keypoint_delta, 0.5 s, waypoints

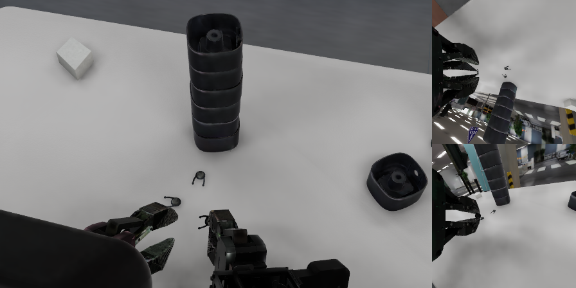R -4 875 451, -25 60 76, -7 77 -63, 10. L -64 855 433, 54 59 60, 14 -76 63, 35. Camera 951, 0 83 56, 100 0 0

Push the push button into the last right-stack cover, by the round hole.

R496501496501505496500489509 L524511515503503495503497501
